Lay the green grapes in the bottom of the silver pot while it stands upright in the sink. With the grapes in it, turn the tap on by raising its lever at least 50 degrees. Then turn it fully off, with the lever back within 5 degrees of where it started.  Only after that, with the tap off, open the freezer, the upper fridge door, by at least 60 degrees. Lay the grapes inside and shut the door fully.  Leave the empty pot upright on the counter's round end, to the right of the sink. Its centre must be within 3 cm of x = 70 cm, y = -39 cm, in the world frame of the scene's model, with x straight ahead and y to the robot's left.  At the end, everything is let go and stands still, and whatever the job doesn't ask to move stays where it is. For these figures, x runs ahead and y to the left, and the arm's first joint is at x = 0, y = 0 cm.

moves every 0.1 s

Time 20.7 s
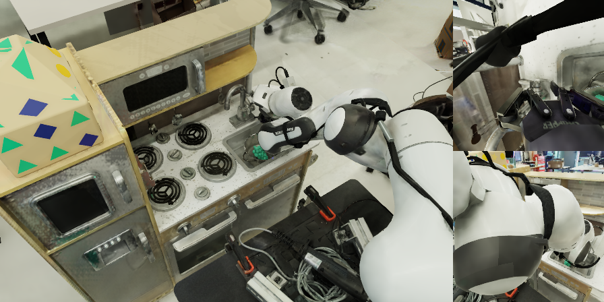C551 R528742494469572562532569435046e578640367

R492495503503498500500
R492494503503497500500
R491493502502497500500
R491494502502497500500
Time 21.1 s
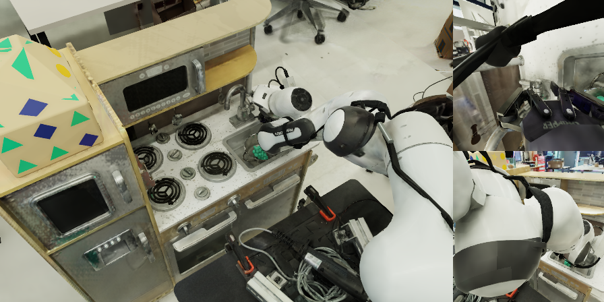C551 R528742494469572562532570436046e578642367

R493495501
R496497500
hold
hold
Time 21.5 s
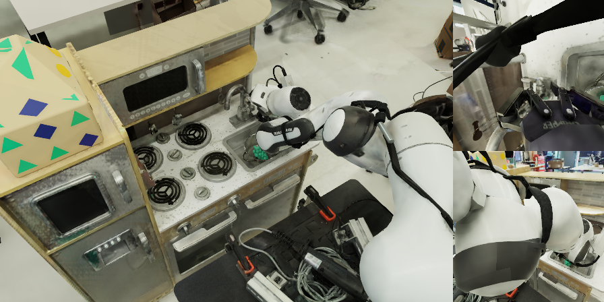C551 R526741495468571562533570437046e578642367

hold
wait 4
R500501499
R500502499
R500504499
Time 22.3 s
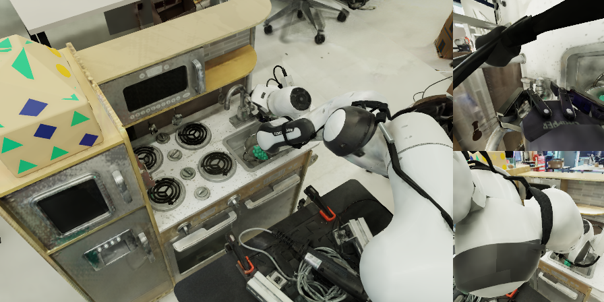C551 R526741494468571562533570437046e578642366

R501505499
R502506499
R503506500
R503507500
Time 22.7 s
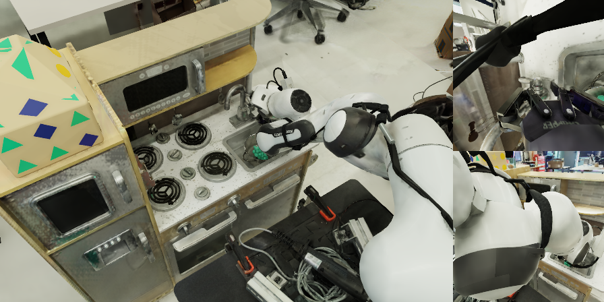C551 R526743493467571562533570437046e578643366

R503507500
R503508499
R504510498
R505512496
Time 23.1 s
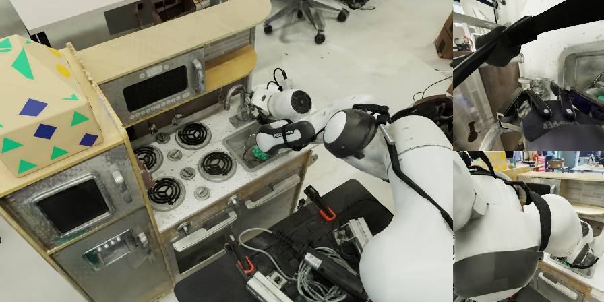C551 R526743494467571562533571437046e578644366

R507514494
R509514490
R512514486
R515513483
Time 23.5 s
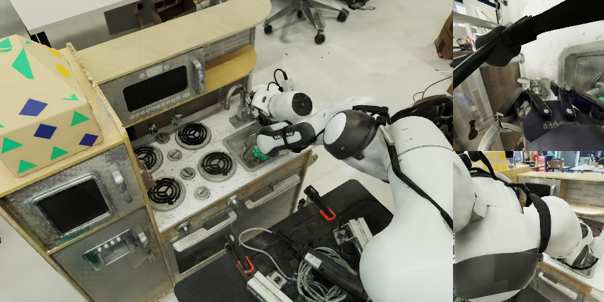C551 R527743493466569564533572439046e578644366

R516513480e506482506
R516514480496501499500
R516514479495501498493
R516514479495501498493
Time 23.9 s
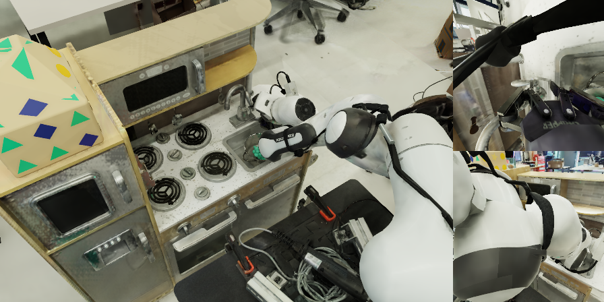C551 R528743491466567566532574441042e580642366

R515514479495500497495
R513513480495501498500
R511505485497501499500
R509499490
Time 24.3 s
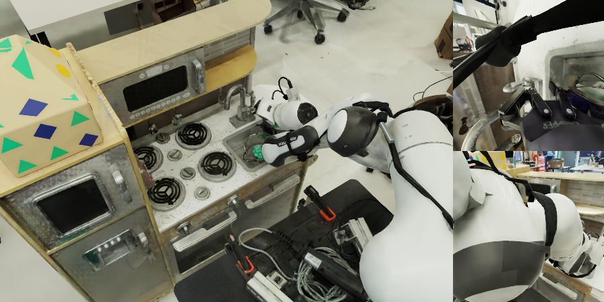C551 R531747487467570564534572439039e581641367

R508498492497501500500
R507496495
R506495496
R505495497
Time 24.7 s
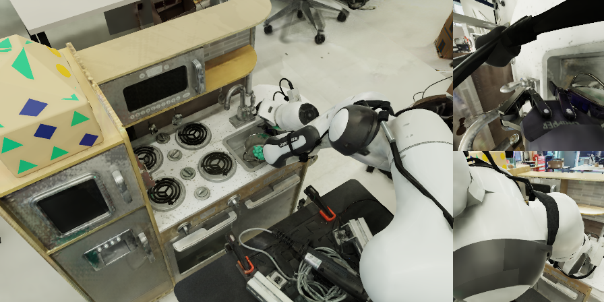C551 R532748486467570563534571439039e581640367

R504495497
R504495497
R503497497
R502499497
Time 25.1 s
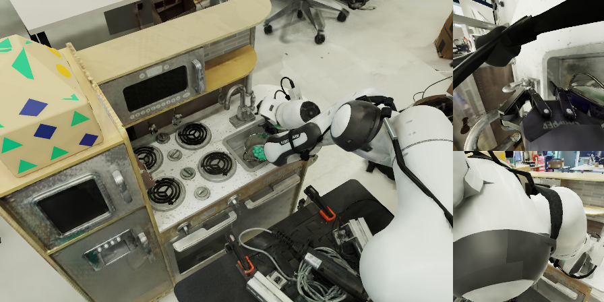C551 R532747486467571562533571438039e582638368

hold
hold
hold
R499501502
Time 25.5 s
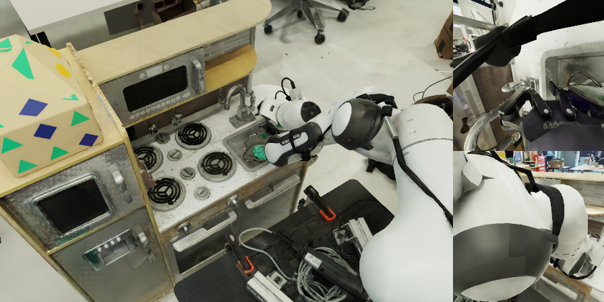C551 R533747485467571562533570437039e582636368

R499500502
R499500502
R499500502
R499500502
R499500502
R499500502
R499500502
R499500502
R499500502
R499501502
hold
R500502501
